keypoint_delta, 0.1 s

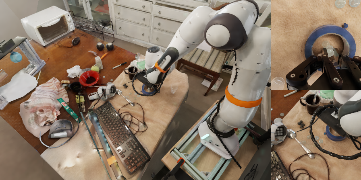R 104 863 677, 1 100 0, -72 1 70, 18. Camera 888, 0 80 61, 100 0 0

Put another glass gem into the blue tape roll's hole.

R503499499485500512511500486
